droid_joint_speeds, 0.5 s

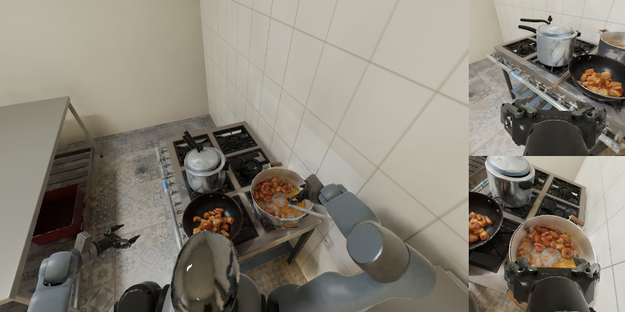R joints -69 -64 13 110 111 0 -27, 517 -317 322, 57 26 -78, 64 -73 23, 96. L joints 130 -52 -110 -123 -51 34 52, 297 440 235, 74 -33 -59, -40 -92 0, 103. Camera -97 -58 1174, 70 4 -71, 8 -100 2

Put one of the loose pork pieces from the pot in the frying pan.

[-0.68, -0.33, 0.25, -0.69, -0.62, 0.18, -0.38, 0.24, 0.00, 0.00, 0.00, 0.00, 0.00, 0.00, 0.00, 0.00]
